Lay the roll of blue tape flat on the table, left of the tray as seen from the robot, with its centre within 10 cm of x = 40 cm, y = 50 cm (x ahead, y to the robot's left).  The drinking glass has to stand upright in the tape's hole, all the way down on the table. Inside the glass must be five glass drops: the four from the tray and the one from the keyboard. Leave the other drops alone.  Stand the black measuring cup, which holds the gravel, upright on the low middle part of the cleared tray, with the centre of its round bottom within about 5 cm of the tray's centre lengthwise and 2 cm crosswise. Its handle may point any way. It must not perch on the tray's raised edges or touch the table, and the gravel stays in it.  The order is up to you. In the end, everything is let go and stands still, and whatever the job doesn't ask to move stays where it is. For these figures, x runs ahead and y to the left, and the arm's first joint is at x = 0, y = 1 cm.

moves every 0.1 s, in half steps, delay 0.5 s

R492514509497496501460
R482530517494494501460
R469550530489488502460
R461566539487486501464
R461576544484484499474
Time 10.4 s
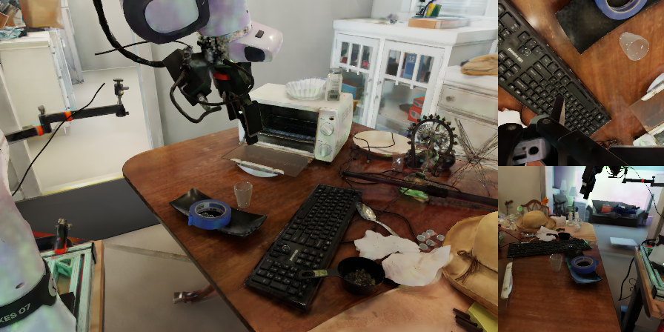C528 R496564407512594532459476588088e387470334

R474558531488488500484
R475558529487490499494
R474558531487490499500
R467568538484488499500
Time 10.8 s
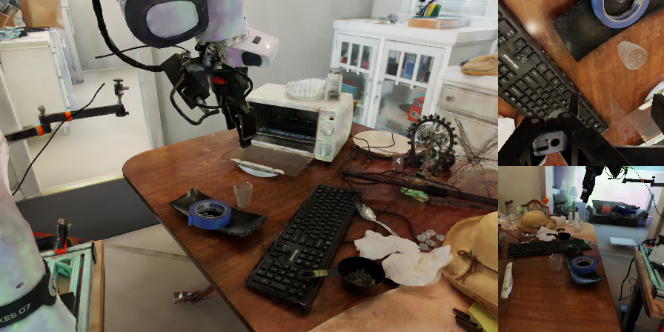C528 R493568409509595529456477587060e388469335

R473556532488490500500
R471560534488488500500
R471562534487488499500
R468570539484486499500
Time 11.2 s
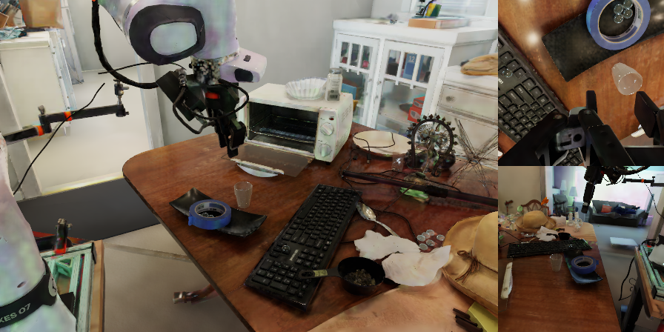C528 R488578415506597524450482585039e393468339

R474556533488490500500
R474558538488490500500
R474560541488488500500
R474560545487488499500
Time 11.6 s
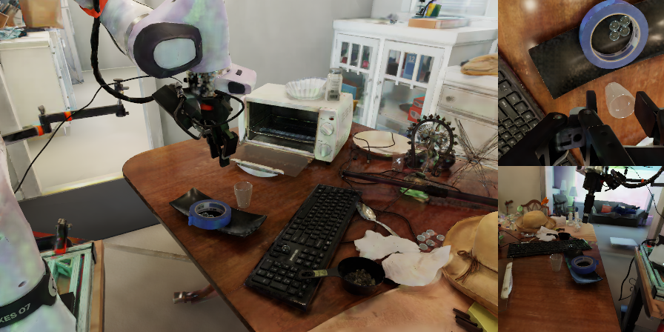C528 R482586420503598518444487582039e398467343

R478552543488490500500
R483546539490492501500
R489538536493492500500
R491532532496494500500
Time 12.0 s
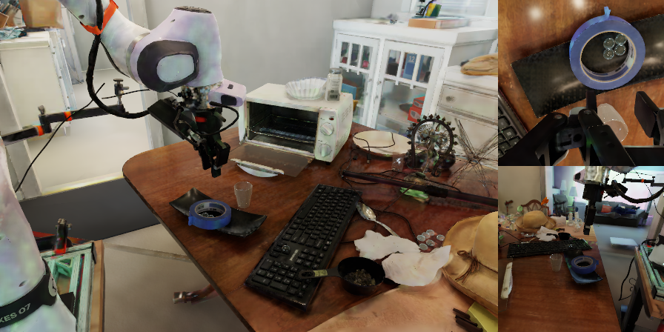C528 R476596424502599511439492579039e404467349

R494528529496496500500
R496522526496496500500
R498518522
R498516522497498498500
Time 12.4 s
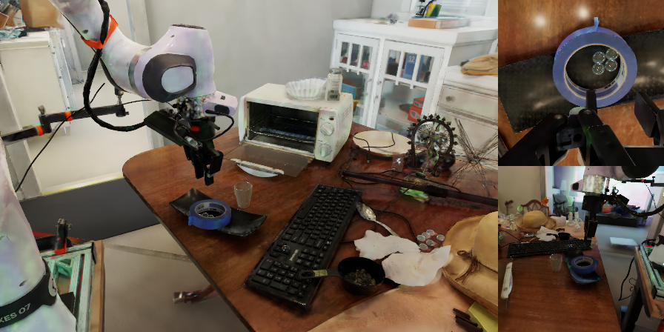C528 R471604429501600505434497575039e410468354

R499514521
R497514519497498498500
R498512518
R501506517
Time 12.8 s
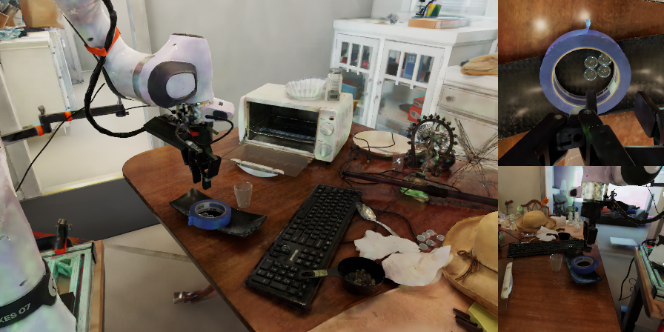C528 R469608431500600502431498573039e414469358

R503502514
R506500513
R505498510
R505498510
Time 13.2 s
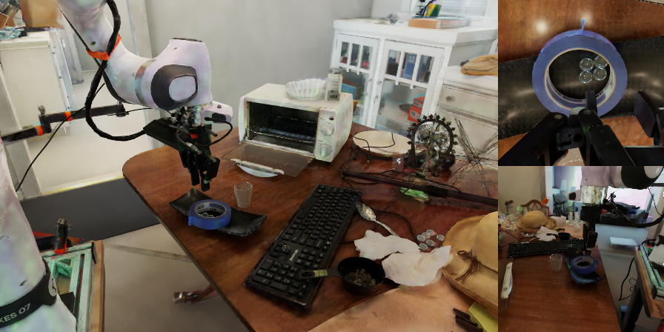C528 R468611433500600501430499572039e416469360

R506498509
R505498508
R503500507
hold
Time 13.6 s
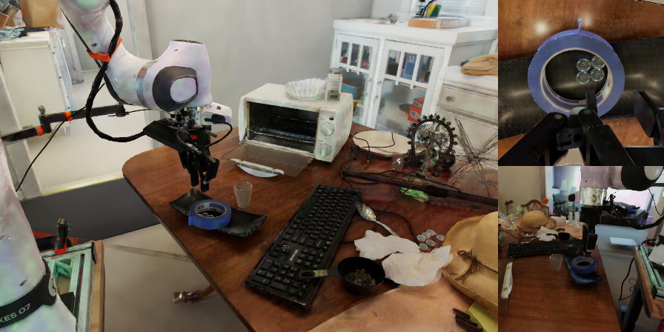C528 R468611434499600500430500571039e417470361

hold
hold
hold
hold
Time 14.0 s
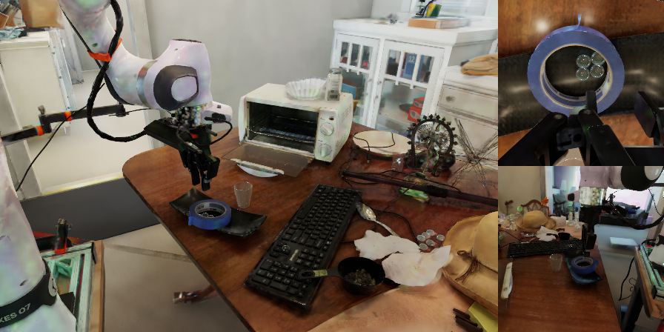C528 R468611434500600500430500572039e417470361

hold
R494518501496500507500
R490536505491500514500
R486556508489500517500
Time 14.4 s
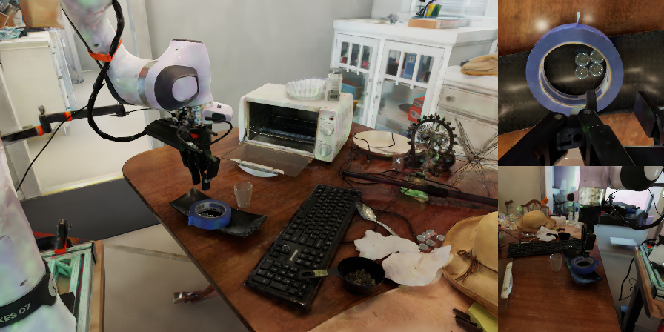C528 R468611435500600500430500572039e418470362

R485570509488500519500
R487570506490500515500
R492564502491500511500
R496548500494500506500
R501536498
R503520499
R504508498
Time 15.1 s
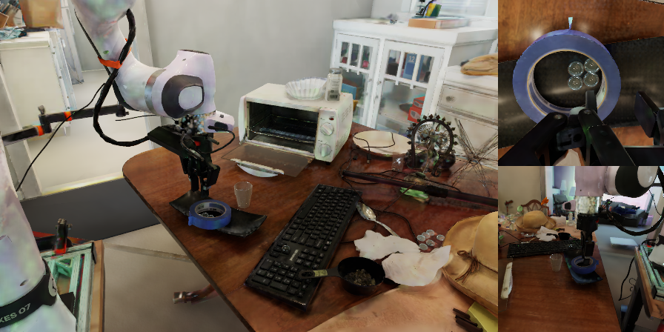C528 R466618436495600497430498572039e424472366

R506502499
R506498499
R504498498500500500460
R504500498500500500460
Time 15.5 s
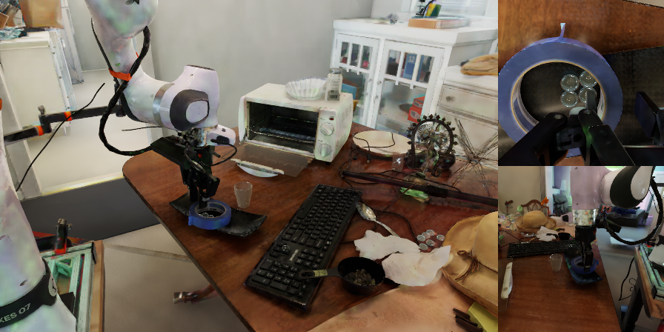C528 R465626436491599494430498571039e430476370

R502500497500500500463
R501500498500500500473
R501500498500500500482
R500500500500500500483
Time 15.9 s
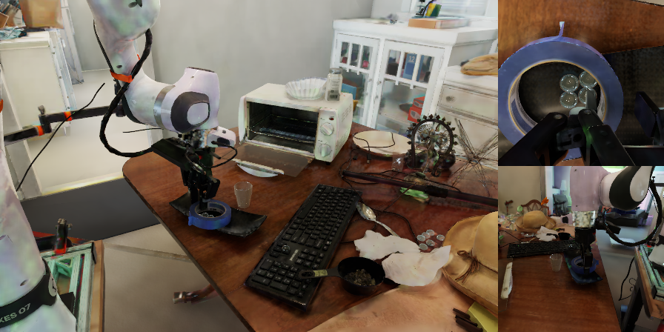C528 R465627436491599494430498572038e431476371

R500500500500500500483
hold
hold
hold
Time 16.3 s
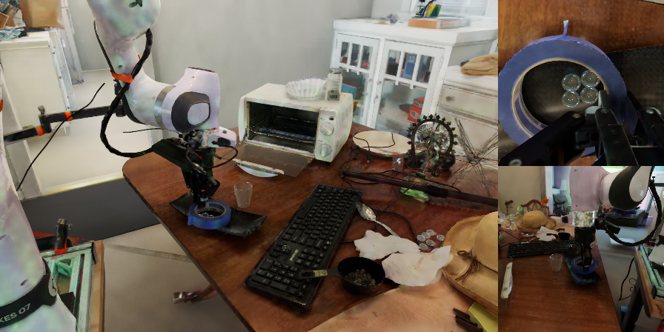C528 R466627436491599494430498572017e431476371

hold
R500474500
R500450500
R499418502
R494390501
R483396527500498500490
R473414549501496498490
R469440561
R464466572500498500490
R466484580500502500490
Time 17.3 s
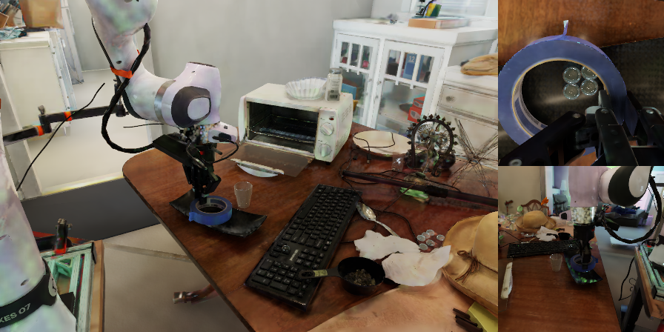C528 R467622437492599494431498573017e429475370

R468494588501502498490
R477502570
R480506573
R481506578498502499490
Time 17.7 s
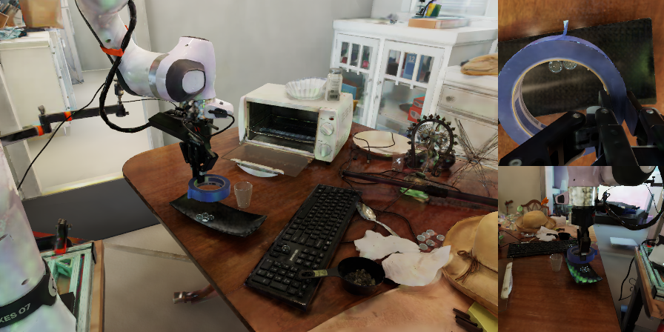C528 R465611444494600496430499571017e423472367

R479504589499502497490
R480502573
R478502576
R479502579497500498490
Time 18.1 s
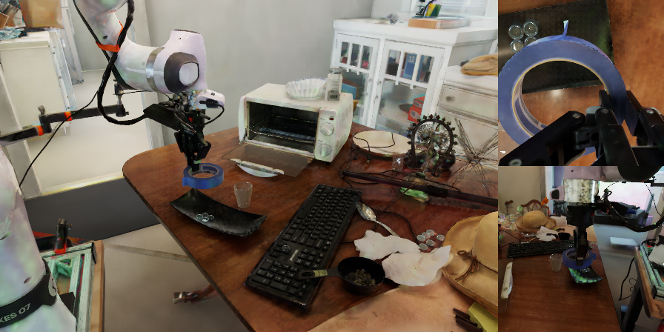C528 R460609456496600498430498571017e424474370

R479502589498500496490
R482504574
R483520572
R487534570498502499490
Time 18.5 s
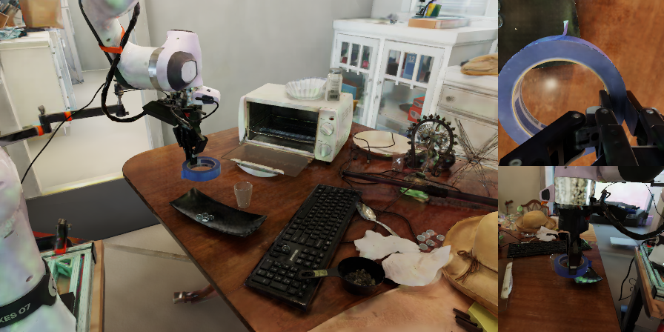C528 R457610468498600500430498571017e427477376

R488544571
R491540558
R493542548
R498540537
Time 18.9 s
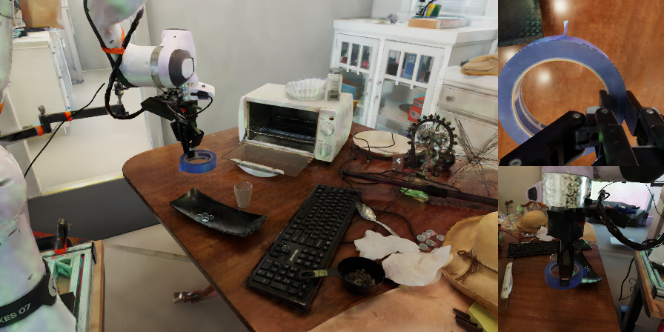C528 R454610479500600501429499571017e429481382

R501538529
R501534524
R499528523
R501522522
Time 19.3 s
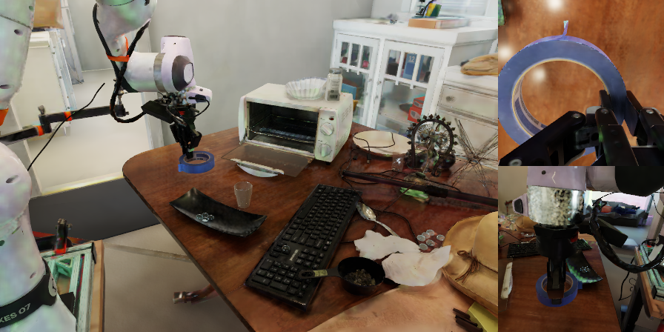C528 R451616488500600501430499571017e432486389

R500518519
R501516517
R501516517
R499514516
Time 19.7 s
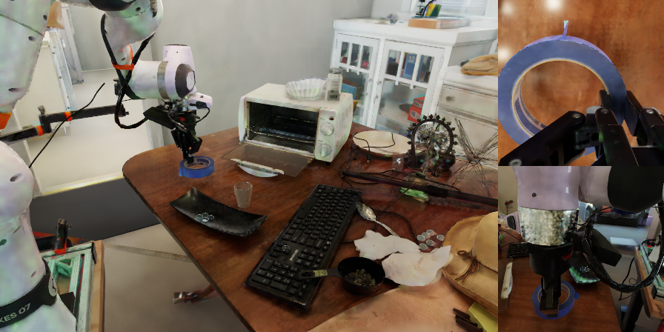C528 R451621491500600500430500571017e433490394

R500510514
R500504512
R502500508
R503498507
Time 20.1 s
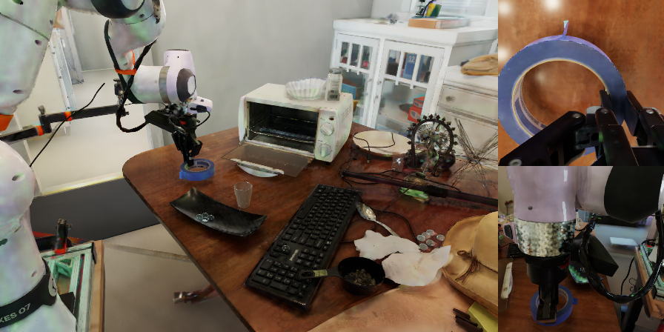C528 R451625493499600500430500571017e434493396

R503498507
R501498506
R501498506
hold
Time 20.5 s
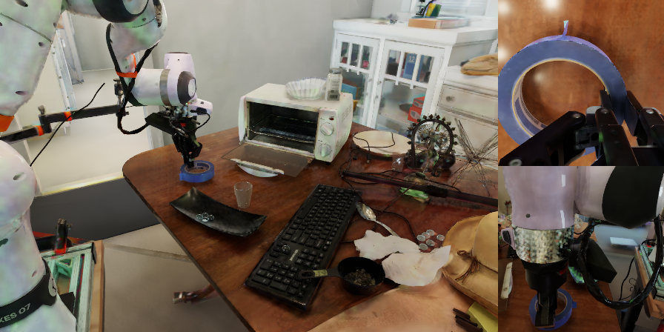C528 R450626494499600500430500571017e434494397

hold
hold
hold
hold
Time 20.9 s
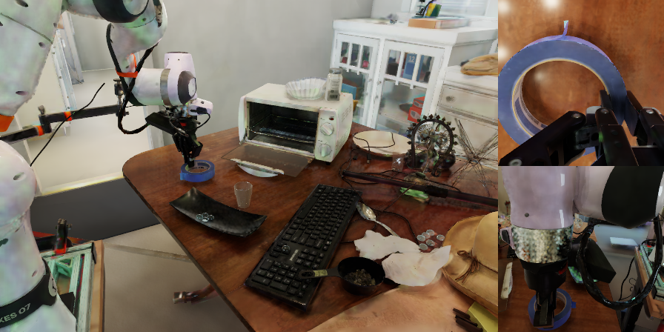C528 R451626494500600500430500571017e434494397

R498516499
R498532499
R500536500
R500536500
R502522501
R501510503
R501506503500500500514
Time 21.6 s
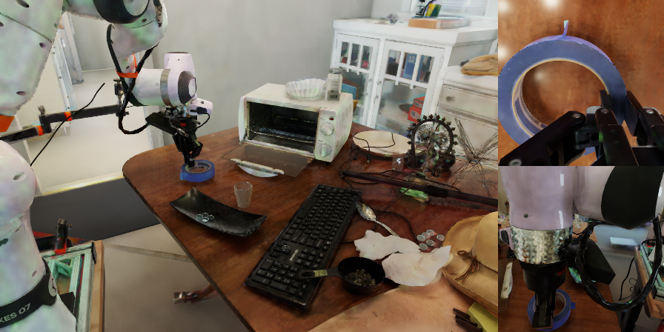C528 R451627495500600500430500571017e435495398

R501506503500500500514
R501506503500500500514
R502506501500500500507
R502504501
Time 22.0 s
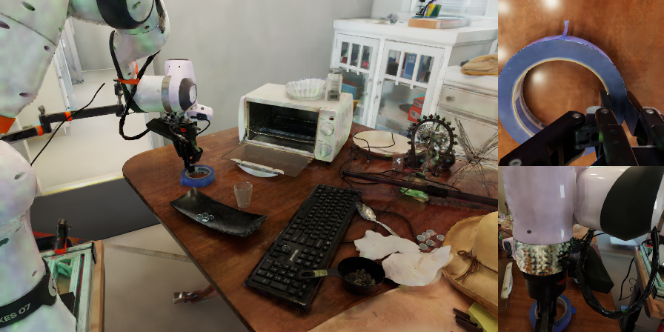C528 R450631494500600500430500571017e435497399

hold
hold
hold
hold
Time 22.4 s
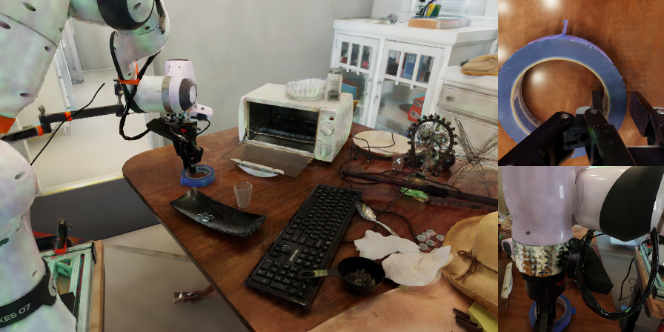C528 R451631495500600500430500571031e435497400

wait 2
R499478497
R499456497
R503430488
R504408474498502499500
R510418440496512502500
R514438410495520504500
R516462392494524506500
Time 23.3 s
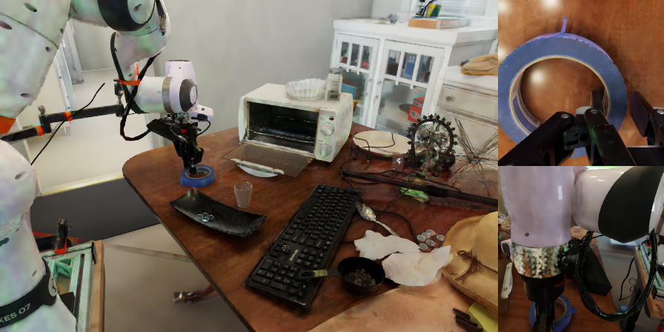C528 R451631495500600500430500572031e435497400

R518480379494526506500
R519488377494528506500
R516490380497528505500
R518490381498528503500
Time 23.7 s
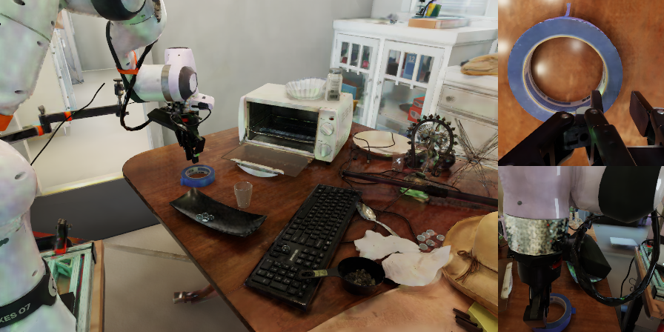C528 R454622496502600502432500573031e434493396

R518490381498530503500
R517488383498530503500
R516488385500530504500
R518488386501530503500
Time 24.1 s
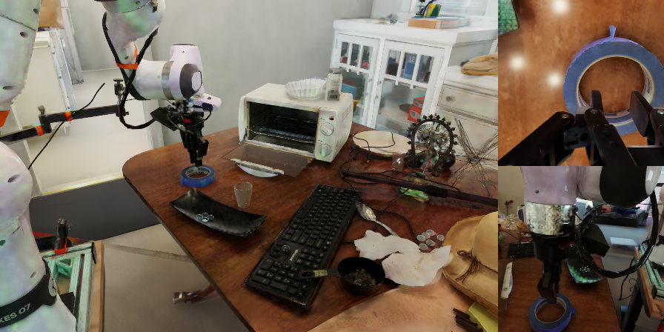C528 R459620482501600499442501581031e433487389

R517488388501528503500
R518490386499528502500
R517490388499528502500
R516490389501528503500
